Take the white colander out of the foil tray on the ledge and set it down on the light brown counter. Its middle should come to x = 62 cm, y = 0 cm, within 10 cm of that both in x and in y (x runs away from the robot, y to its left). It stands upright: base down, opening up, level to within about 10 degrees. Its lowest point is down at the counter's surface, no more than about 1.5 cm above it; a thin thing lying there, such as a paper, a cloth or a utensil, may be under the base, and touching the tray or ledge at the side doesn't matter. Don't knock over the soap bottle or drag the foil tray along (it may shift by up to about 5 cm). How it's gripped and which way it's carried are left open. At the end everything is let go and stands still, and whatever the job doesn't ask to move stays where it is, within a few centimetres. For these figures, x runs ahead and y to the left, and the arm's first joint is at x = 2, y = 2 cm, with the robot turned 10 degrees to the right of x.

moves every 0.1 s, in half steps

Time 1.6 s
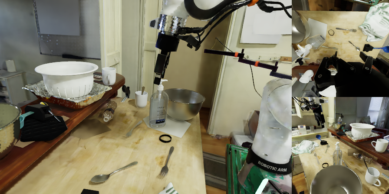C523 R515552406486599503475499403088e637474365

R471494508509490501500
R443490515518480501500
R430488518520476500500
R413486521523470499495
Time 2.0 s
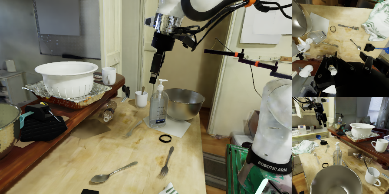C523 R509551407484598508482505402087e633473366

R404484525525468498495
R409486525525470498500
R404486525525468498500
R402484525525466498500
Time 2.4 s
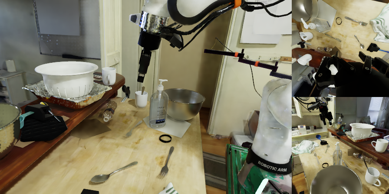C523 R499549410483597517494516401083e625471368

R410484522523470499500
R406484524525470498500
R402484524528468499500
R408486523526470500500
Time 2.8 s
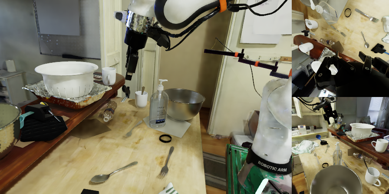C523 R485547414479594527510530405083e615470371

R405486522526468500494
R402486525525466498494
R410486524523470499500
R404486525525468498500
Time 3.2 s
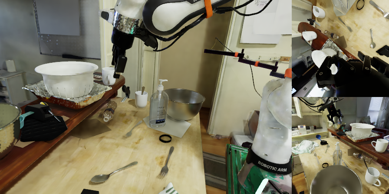C523 R472545417474590535524541412077e606470374

R400488526526468500500
R406488524525470498500
R404490525526470500495
R404490525526470500495
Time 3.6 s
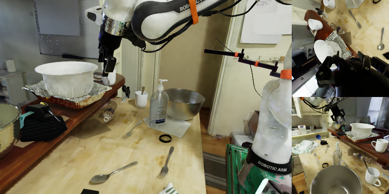C523 R460544420468585542535552422073e598471377

R410490522523470499500
R432492518517478499500
R439490515514482498500
R447490513514482498500
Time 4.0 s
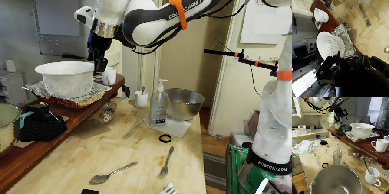C523 R451544422463581545543558431071e591472379

R451490512513484501500
R454492510513486499500
R461494510511488500500
R464494508509488501500
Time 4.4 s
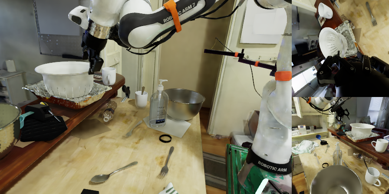C523 R446543423461579547547561436071e588474380

R466494508509488501500
R469494509508490499500
R472492510508490499500
R475494508508492499500
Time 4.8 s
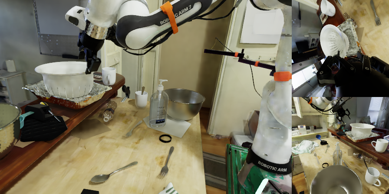C523 R443543424459578548549563439071e586474381

R481494506506494500500
R484496504504494500500
R488496503
R490494502
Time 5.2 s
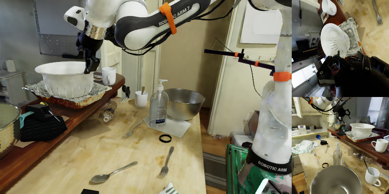C523 R441543424458577548550563441071e585475381

R491494504
R493496503
R494498502
R496500502
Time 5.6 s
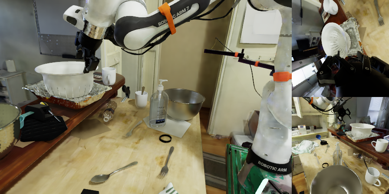C523 R441542424458577548551564442071e585475381

hold
hold
hold
hold
R491524515500500500486
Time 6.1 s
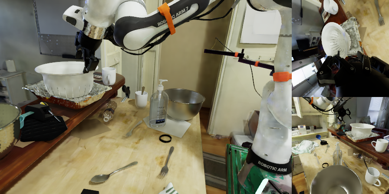C523 R440543425458577548551564443070e584475382

R482542525500500500486
R476556532500502500489
R474558530
R477542523
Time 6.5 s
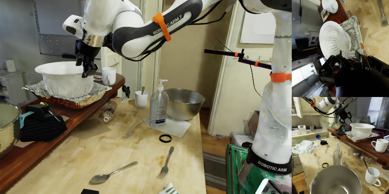C523 R438549428458577548552564444057e581476384

R480530519499504503492
R483520516499504503493
R485516515500504504495
R486516514500506504500
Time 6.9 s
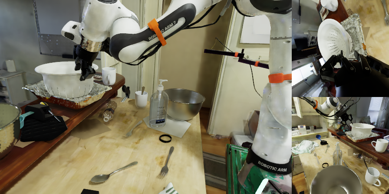C523 R435554431458577548553564444050e577478385

R488516514497506503500
R490516513497506503500
R490514513497506503500
R492514512499504503500
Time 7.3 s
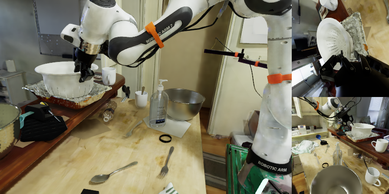C523 R434556432458577548552564443049e575480386

R492510508499504503460
R496506506499504503460
R497502503499504503460
R499500503500504504465
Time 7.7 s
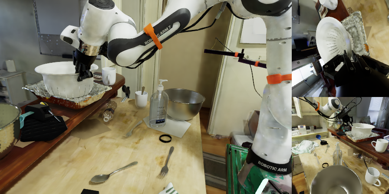C523 R433557433458577548553564443020e574480387

R501498502500504504475
R502500504499506503485
R503502501498504501488
R504504498500504500488
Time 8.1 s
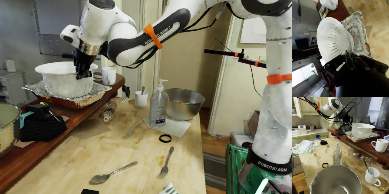C523 R433556433457577548551564443011e574480387

R504504498500502500488
R504504498
R504504498
R504504498
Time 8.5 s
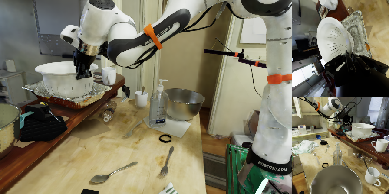C523 R433557433457576548550565442011e574480387

R504504498
R504504498
R504504498
R504504500
R504504500
R504504500
R504504500
R504504500
R504504500
R504504500
R504504500
R504502500
R504474498
R504446500
R511402495
R515358489
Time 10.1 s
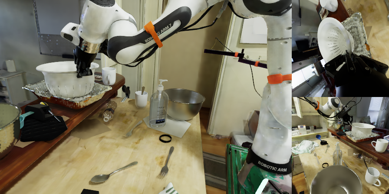C523 R434553434458577549550564441011e576479386

R529328475
R521356472
R532358463
R520402470
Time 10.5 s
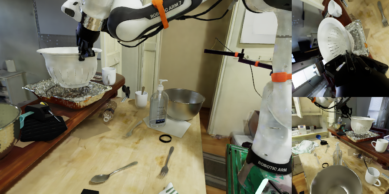C523 R438535431459577549549564441011e582476383

R510432476
R500456485
R495470487
R494472490
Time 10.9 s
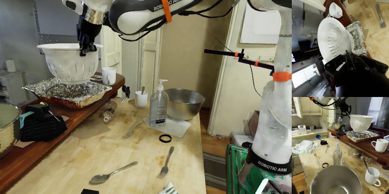C523 R440532430459577549550564442011e585475382

R494472490
R496474495
R497482499
R499492503
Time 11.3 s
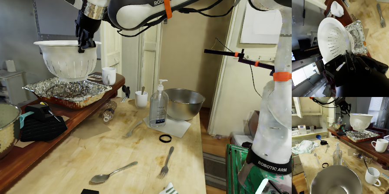C523 R439528428458577548551564443011e585475381

R500500504
R500504504
R499504503
R498504501
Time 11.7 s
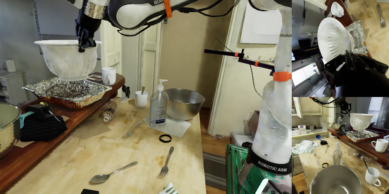C523 R439528429458577548551564443011e585475382

R497504499
R497504499
hold
hold
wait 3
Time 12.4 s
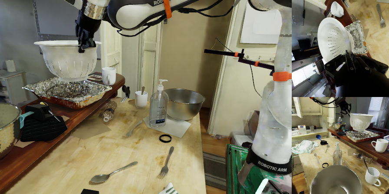C523 R439528429458577548551564443011e585475382

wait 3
R522496480500504500490
R544494460500508500490
R546494459500510500490
R567490448501512502490
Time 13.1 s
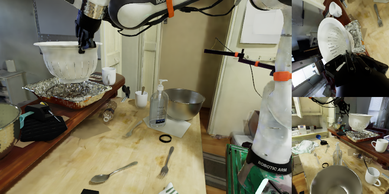C523 R441528425459577548550563441011e587474380

R580488443503514501490
R593488437503516501490
R600486434505516502490
R602486434505516502490
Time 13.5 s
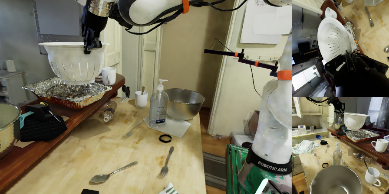C523 R450527415462578549547562438011e594472376

R602488438505516502490
R603490440505516502490
R601494441506518504490
R599496441506518504490
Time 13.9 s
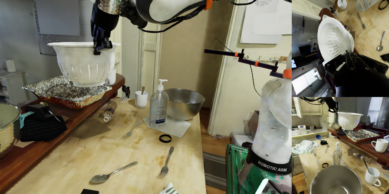C523 R460526406465578552544563436011e603470372

R597504442506516504490
R595510443506516504490
R594516446506516504490
R591528447505516502490
